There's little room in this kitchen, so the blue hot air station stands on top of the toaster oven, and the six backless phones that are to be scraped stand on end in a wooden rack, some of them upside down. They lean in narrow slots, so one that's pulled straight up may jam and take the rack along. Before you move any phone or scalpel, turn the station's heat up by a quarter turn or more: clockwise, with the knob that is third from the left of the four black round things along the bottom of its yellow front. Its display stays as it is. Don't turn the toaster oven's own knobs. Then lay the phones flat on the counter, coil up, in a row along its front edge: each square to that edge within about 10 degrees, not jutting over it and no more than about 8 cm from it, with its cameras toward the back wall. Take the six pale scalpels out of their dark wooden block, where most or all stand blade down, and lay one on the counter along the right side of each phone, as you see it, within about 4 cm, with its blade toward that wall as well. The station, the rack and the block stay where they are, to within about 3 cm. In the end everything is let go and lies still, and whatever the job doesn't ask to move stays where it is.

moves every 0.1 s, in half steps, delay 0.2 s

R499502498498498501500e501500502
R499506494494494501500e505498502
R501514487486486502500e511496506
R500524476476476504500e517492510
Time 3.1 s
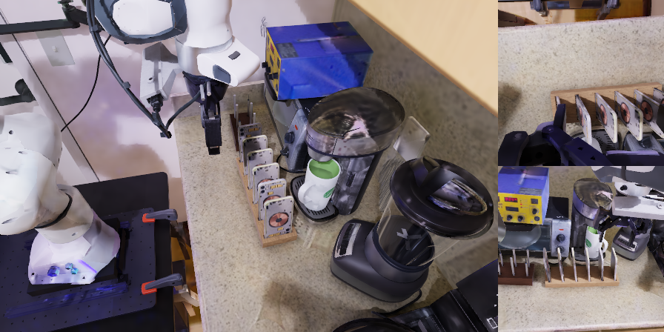C549 R481610363496600502483498599084e367532335

R504532468467464505500e526490515
R507536460460456509500e534488518
R511538454453448512500e542486521
R515536450448440516500e548484525
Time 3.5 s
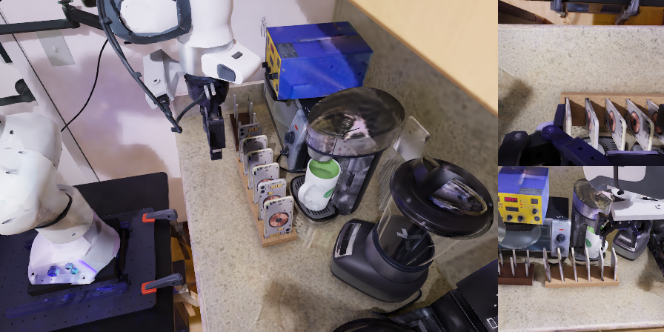C549 R482613359496599489473509596084e369531336

R522532449441432519500e553484527
R531524450436426523500e558484529
R539516455433420527500e562486532
R550508463428416531500e564488533
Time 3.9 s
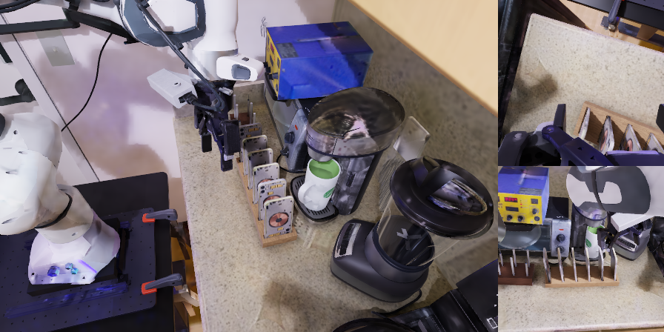C549 R484619352498592461445531577084e375529339

R559502475426412534500e567490534
R570496491423408538500e570492535
R579490512421408539500e570494537
R586488533417406540500e572496536
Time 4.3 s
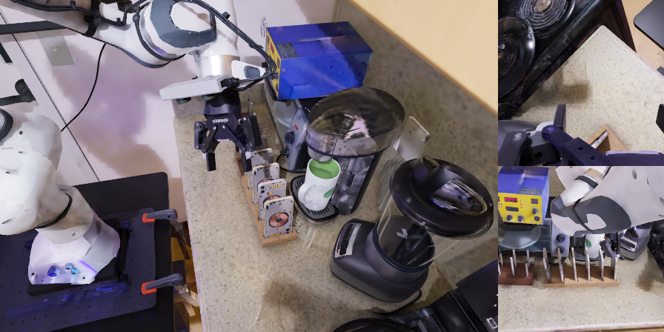C549 R492620347511572432415542531084e384527344

R590488557415406541500e572500536
R590490583414408539500e572502536
R586494609416408536500e572504536
R579498633417410534500e572508534
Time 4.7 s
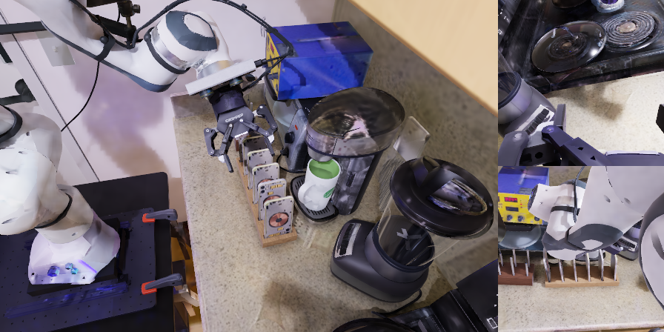C549 R505619352540545420408525469084e393527349

R568504653417412529500e569510533
R553510673417414525500e567512534
R535516687421416519500e566514532
R516522694425420513500e564516531
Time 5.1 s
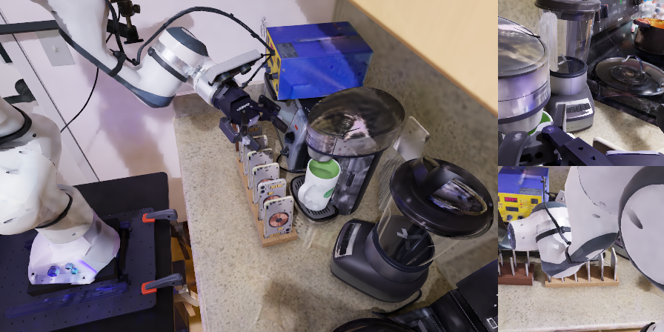C549 R517618373572522434435489425084e403527353

R500524696430424509500e560516528
R485526692434428504500e557516526
R472526682442434501500e553516523
R463524666448440496500e550516520
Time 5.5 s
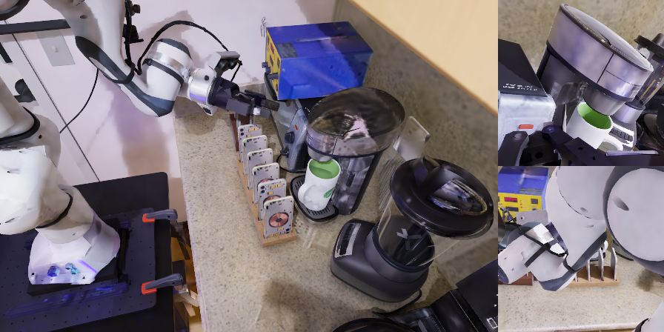C549 R519622403594509467474454415084e411529358

R455522652456444493500e547516517
R451518634462450492500e541516515
R451516615468458492500e535514511
R459510592475468491500e530512509
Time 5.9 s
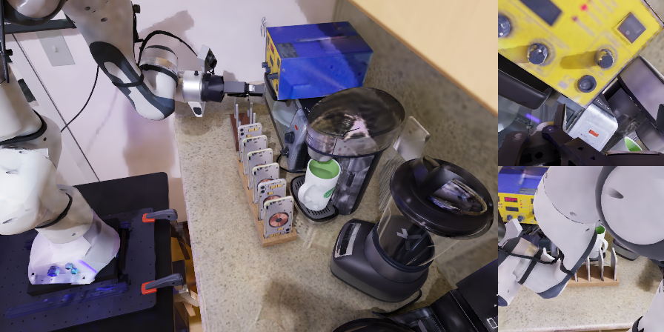C549 R514625428600504495499435424084e416531361

R467506569482476493500e525510507
R478502544488484492500e519508505
R489500524493492494500e514506503
R498498510496496495500
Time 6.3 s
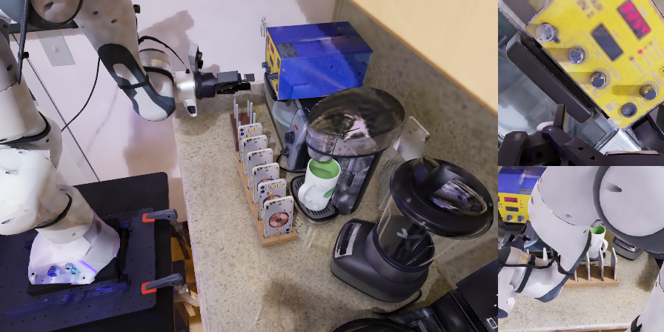C549 R506628445599502517513425435084e420533362

R502496504
R501496502
R503496501
R503496501
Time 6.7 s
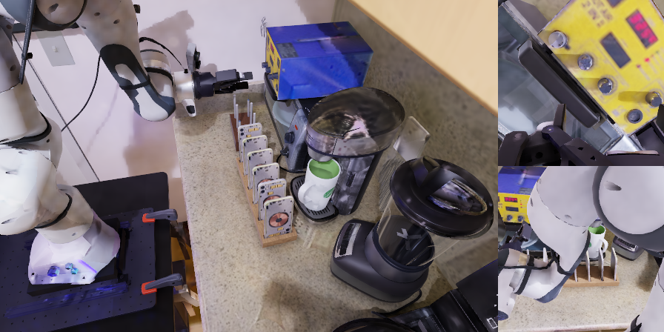C549 R505628447598502519514424436084e421533363

hold
hold
hold
hold
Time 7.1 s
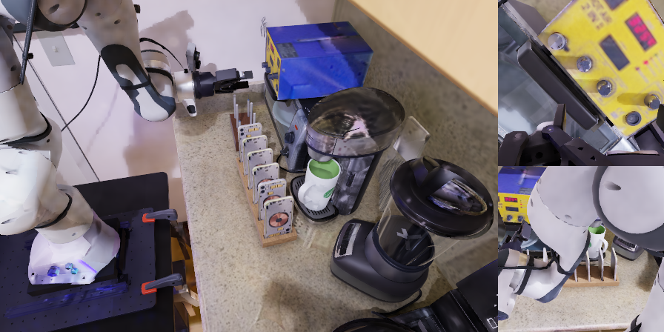C549 R505627447598501520513423437084e421533363

hold
hold
hold
R522498506500506500460
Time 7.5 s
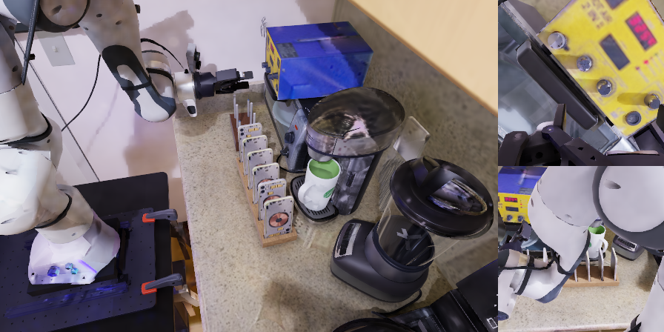C549 R505628447598501519513423437084e422533363

R545496509500510500460
R562498512500512500460
R570504516501512502469
R565508513500508504478
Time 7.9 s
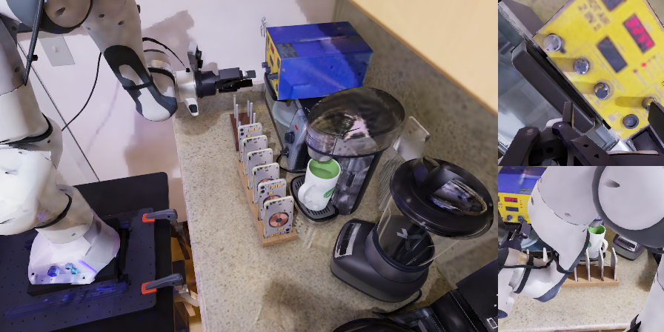C549 R508626447598499517511423437067e424534363

R555510511500504504487
R540508511499502503495
R528508510
R517506510
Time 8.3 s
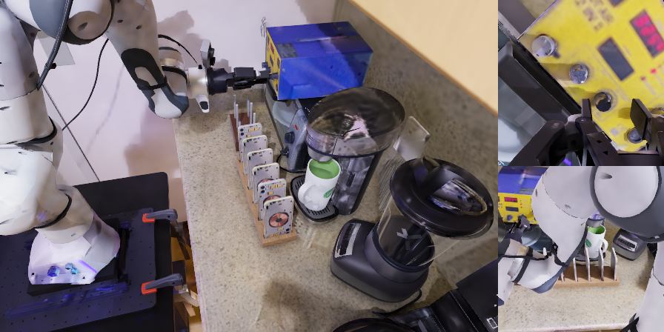C549 R516626448599500513508423437041e429537363

R510504509
R508502508
R507502506
R505502507
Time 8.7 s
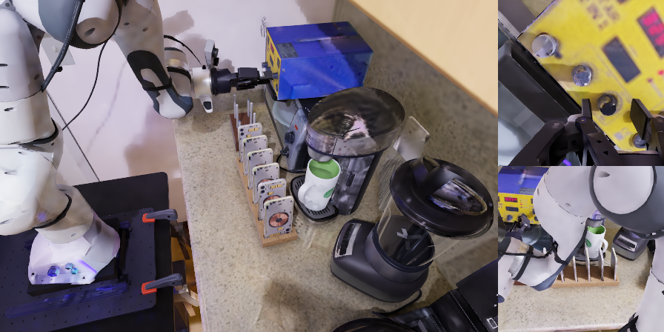C549 R518627448599500513508423437040e431538363

R502504506
R501504506
R500502504
hold
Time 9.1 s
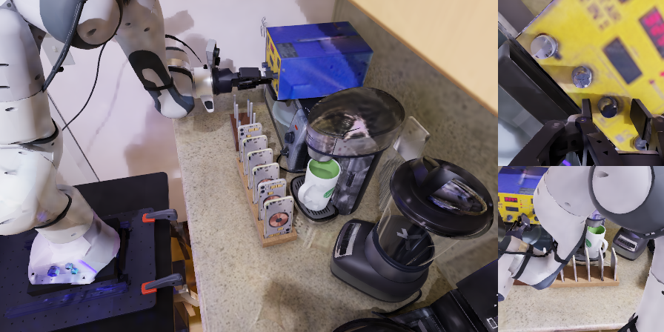C549 R519627449599500513508423437040e432538364

hold
R500500500500500500460
R499498498500500500460
R499498498502500499463
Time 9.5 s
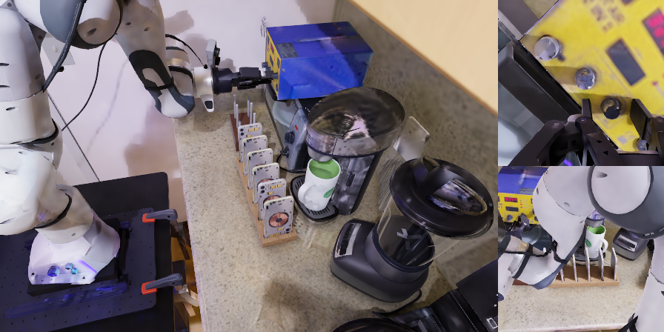C549 R519627449599501513509423437040e432538364

R499498498503500501473
R499498498504500500482
R499498498504500500482
R499498498519500503482
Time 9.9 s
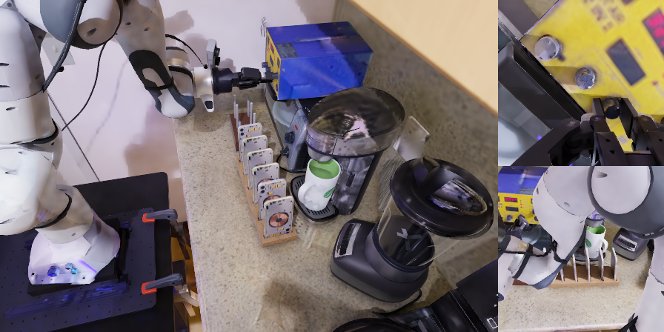C549 R519627449599501513509423437019e432538364

R499498498532500504490
R499498498558500508490
R499498498576500511490
R499498498597500513490
R499498498608500514490
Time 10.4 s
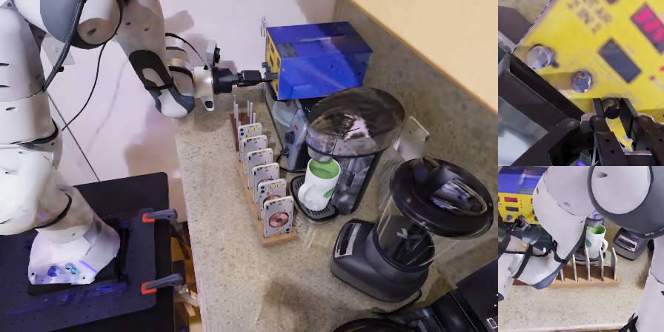C549 R519627449599501513511435425019e432538364

R499498498618500517490
R499498498625500516490
R497498499627500517490
R497498499629500516490
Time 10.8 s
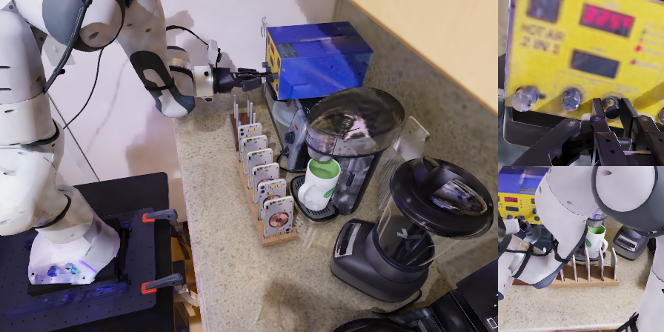C549 R519627449599501514514484402019e433538362

R497498499624500514490
R497498499621500513490
R497498499610502512490
R499498498601502511490
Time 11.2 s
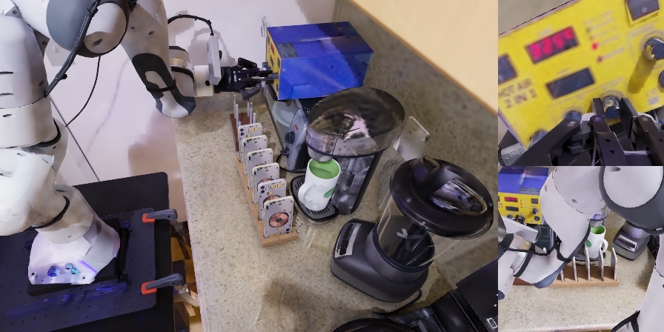C549 R519628449599502514512540409019e435538361

R499498498577502508490
R499498498557502506490
R499498498536502502490
R499498498522500499490
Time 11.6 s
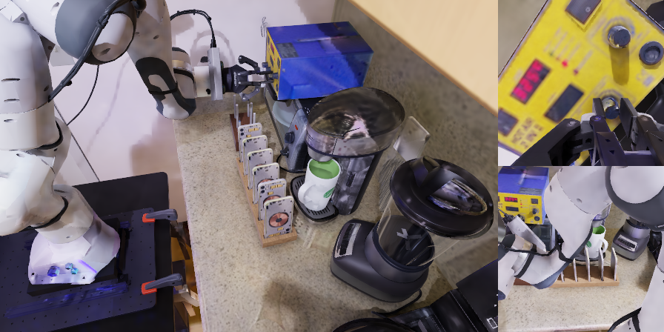C549 R519628449599501514508580440019e437540359

R499498498513500499490
R499498498508500499490
R499498498506500499490
R499498498506500498490
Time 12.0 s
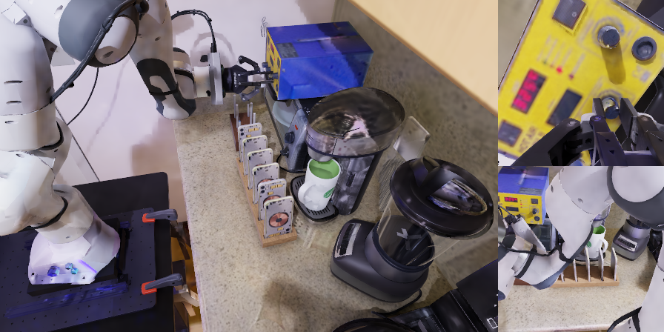C549 R519628449599501514506587450019e438540358

hold
hold
hold
hold
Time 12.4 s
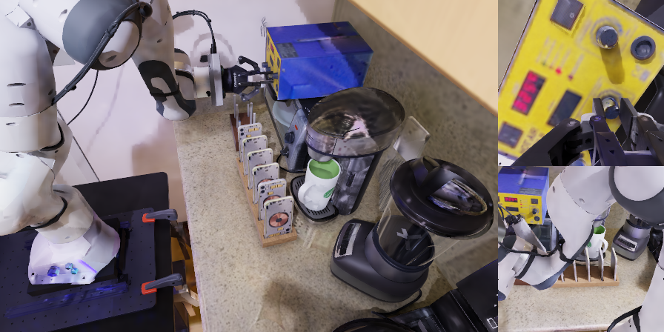C549 R519628449599500514507588453019e439541357

hold
hold
hold
R499498498500502500540
R499498498500502500540
